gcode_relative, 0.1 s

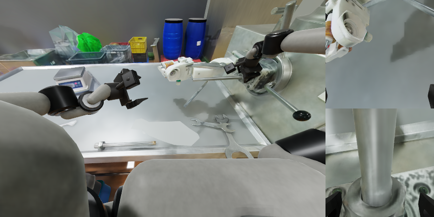R 589 -391 275, 28 -31 -91, 96 3 28, 70. L 419 145 318, 63 -69 -34, -70 -31 -64, 89. Base. Camera 64 59 566, 70 0 -72, -1 -100 0

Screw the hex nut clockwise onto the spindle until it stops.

T1 G91 G1 X0.3 Y0.5 Z-0.1 A0.0 B0.0 C0.0 S28.3
T2 G91 G1 X0.0 Y0.0 Z0.0 A0.0 B0.0 C0.0 S89.9
